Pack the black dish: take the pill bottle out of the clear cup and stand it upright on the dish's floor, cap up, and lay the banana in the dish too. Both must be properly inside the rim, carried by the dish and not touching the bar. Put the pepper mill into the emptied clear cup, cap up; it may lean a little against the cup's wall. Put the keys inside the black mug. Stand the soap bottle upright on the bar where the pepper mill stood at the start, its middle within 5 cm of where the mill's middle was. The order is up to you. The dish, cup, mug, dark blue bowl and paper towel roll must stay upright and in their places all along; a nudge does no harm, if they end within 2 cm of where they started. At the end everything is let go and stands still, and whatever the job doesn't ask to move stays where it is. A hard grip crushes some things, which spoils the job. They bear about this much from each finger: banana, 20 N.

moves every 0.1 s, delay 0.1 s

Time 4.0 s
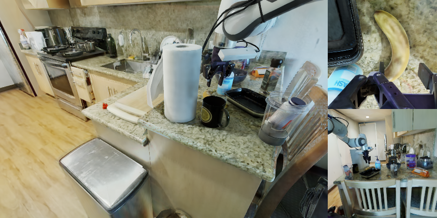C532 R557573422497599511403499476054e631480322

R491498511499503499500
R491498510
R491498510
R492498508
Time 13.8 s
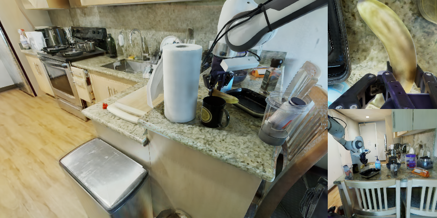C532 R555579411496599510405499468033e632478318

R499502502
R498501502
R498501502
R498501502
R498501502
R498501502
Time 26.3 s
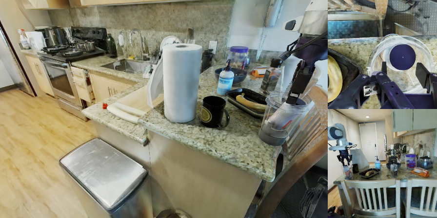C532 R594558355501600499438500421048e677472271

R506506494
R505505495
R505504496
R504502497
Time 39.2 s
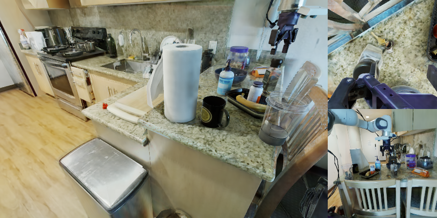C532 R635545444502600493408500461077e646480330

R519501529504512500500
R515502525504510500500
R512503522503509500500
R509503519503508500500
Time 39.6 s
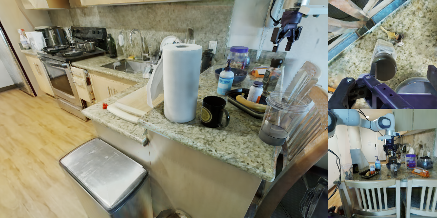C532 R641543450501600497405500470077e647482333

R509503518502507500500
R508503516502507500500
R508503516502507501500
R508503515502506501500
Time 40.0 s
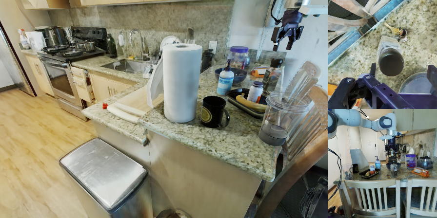C532 R643543453501600498403500474077e647483335

R508503515502506500500
R506504513502505500500
R503504511501504500500
R502505509501504500500
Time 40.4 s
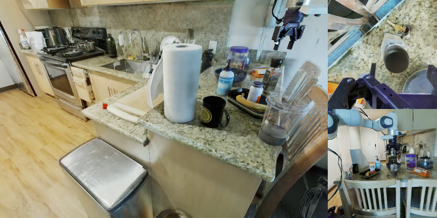C532 R644543455501600499403500476077e647483336

R501505509501504500500
R502505508501503500500
R502505508501503500500
R502504507
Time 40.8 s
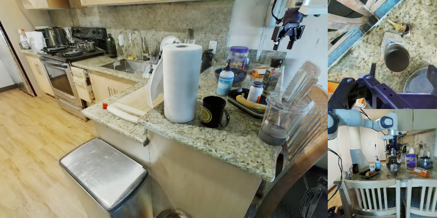C532 R645543456501600500403500478077e647484336

R501503505
R500501503
hold
hold
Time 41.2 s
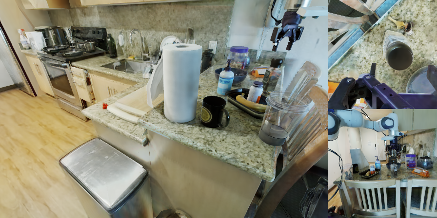C532 R645544457501600500402501480077e647484337

hold
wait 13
R499509497
R497519496
R497526496
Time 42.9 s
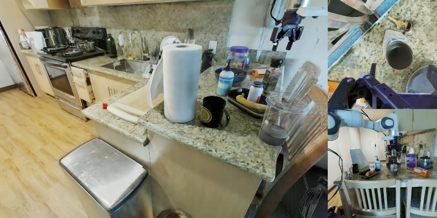C532 R645545457501600500402501480077e647485337

R496529497
R496526497
R497523497
R498519497
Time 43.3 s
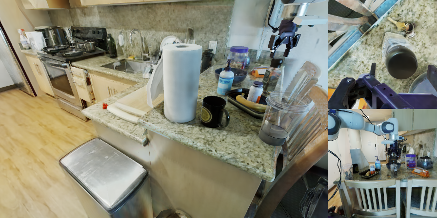C532 R645553457501600499402500480077e647485337

R498516497
R498512497
R498509498
R498505498
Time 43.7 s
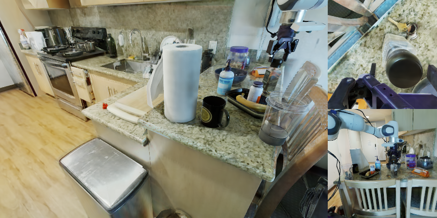C532 R645558457501600499402501480077e646485337

R498502498
R497500498
R497499498
R497499498
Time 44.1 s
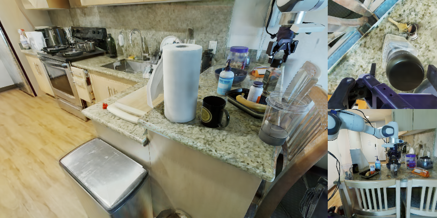C532 R644559457501600499402501480077e646484337

R498500498
R499500498500500500460
R501500498500500500460
R501500500500500500460
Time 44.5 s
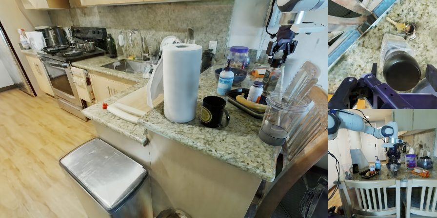C532 R644559456500600500402500480065e646484336

R501500500500500500460
R501500501500500500460
R501500501500500500460
R501500501500500500460
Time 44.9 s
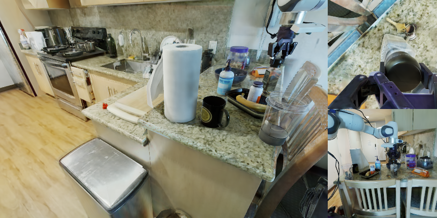C532 R644559456500600500402500480053e647484336

R501500501500500500460
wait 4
R501491501
R501482501
R499470498500501500490
R497459494499503500490
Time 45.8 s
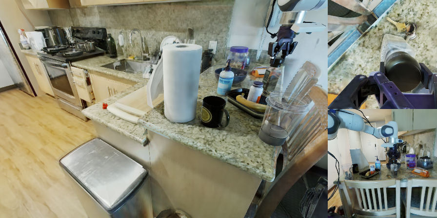C532 R644558456500600501402500480053e647483335

R490453478499506499490
R483451464499509499490
R480457456499509499490
R479465451499508499490
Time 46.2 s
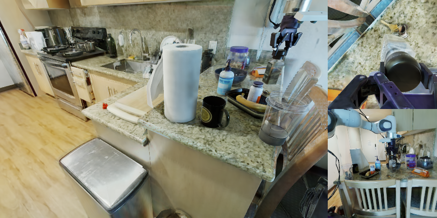C532 R641546452499600501401499485053e648481331

R481472449498508499490
R489482459498506498490
R489484460498505498490
R488483459499505498490
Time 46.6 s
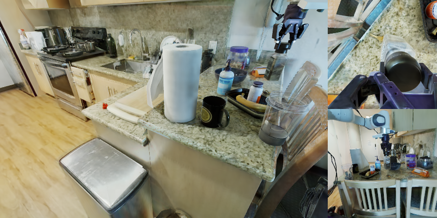C532 R634538441499600501400499491053e650475321

R485481455499506498490
R488483462499505499490
R488481461499505499490
R488481459499505499490
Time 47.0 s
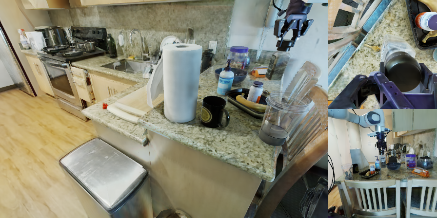C532 R629533432499600501400499496053e653472313

R486479456499506498490
R489483464499505498490
R489482462500505498490
R489482461499506498490
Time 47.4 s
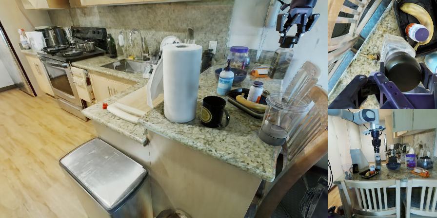C532 R624528422499600501400499500053e656469305

R487480457499506498490
R490483465499505498490
R490483464500505498490
R490483462500506498490
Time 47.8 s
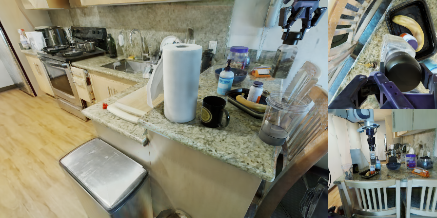C532 R619523411499600500400499505053e660468298

R487481458500506498490
R491484466500505498490
R490484465500505498490
R490485463500506498490
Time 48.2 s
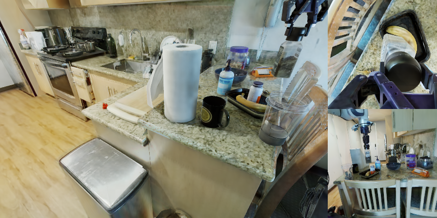C532 R614519402498600500400498509053e663468292

R487485459499507498490
R491487467500506498490
R490488466500506498490
R490488463500506498490
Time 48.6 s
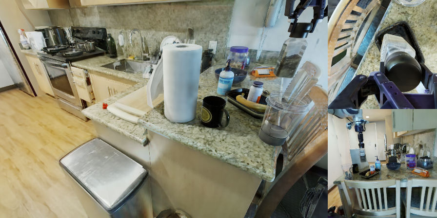C532 R609515392498600500401498514053e665468287

R487488458499507498490
R490490467499505498490
R489491465499506498490
R487493463499506499490
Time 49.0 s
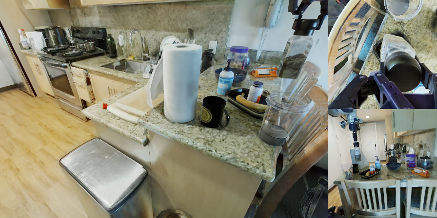C532 R605513382499600501402499519053e668468282

R484494458499507499490
R487495465499505500490
R488496465499505500490
R489497467498505500490
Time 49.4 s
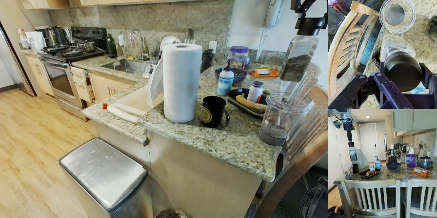C532 R600512372501600502403500523053e670469278

R489498468498506500490
R489498471498505501490
R492498475498504501490
R494498479498504501490
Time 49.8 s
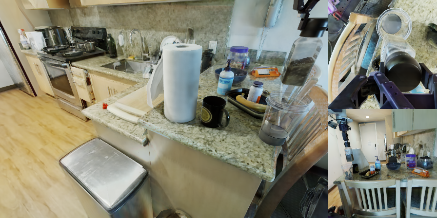C532 R596512364501600502404500527053e671470275

R495498482498503501490
R495498484498503500490
R495498485498503500490
R495498486498503500490
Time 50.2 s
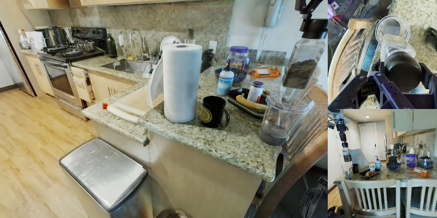C532 R594512360501600502404500529053e672470273

R496498486498503501490
R497498488498502501490
R498497490498502501490
R499497492
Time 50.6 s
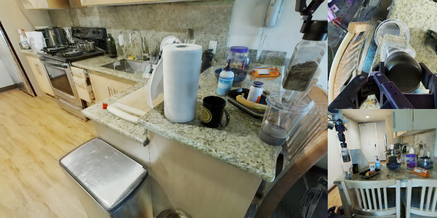C532 R593513358501600502405500530053e673470272

R499496494
R499496495
R499496495
R499496495
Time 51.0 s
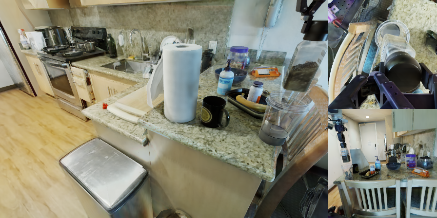C532 R593513357501600502405500530053e673471272

R499496495
R500497497
R500497499
R500497500
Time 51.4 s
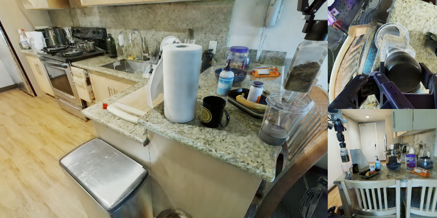C532 R593512356500600501405500531053e673471272

R500498501
R499498501
hold
hold
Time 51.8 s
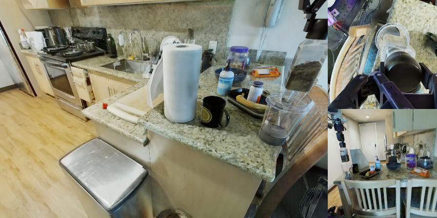C532 R593512356500600500405500531053e673471272

hold
R499501502
R499501502
hold
hold
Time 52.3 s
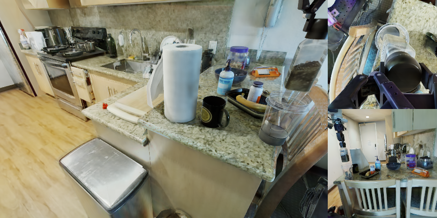C532 R593512356500600500405500531053e673471272

hold
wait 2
R499511498
R497522498
R497536498
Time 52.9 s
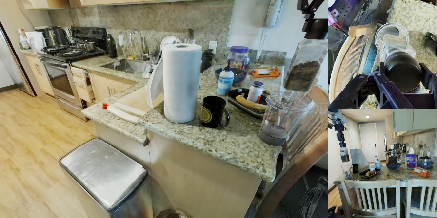C532 R593512356501600500405501531053e673470272

R497546499
R499552499
R500550498
R501539497
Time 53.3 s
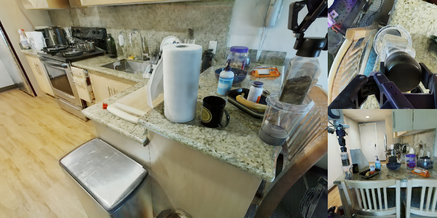C532 R592524356502600498405502531053e673470272

R502532496503500502490
R502526496503500502490
R502524496503500502490
R502520497503500502490
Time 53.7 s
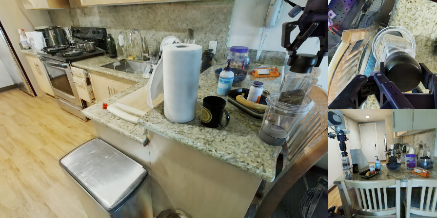C532 R592533356502600497405503531053e674471272

R501518497503500502490
R501516497503500502490
R501515497503500502490
R501514498503500502490
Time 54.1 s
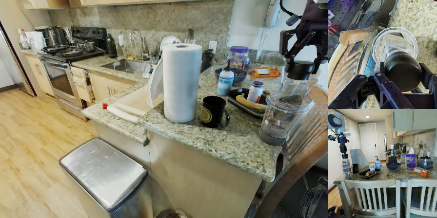C532 R592537356502600497405503531053e674471271

R501512498503500502490
R501511498503500501490
R502512498503500501490
R501510498503500501490
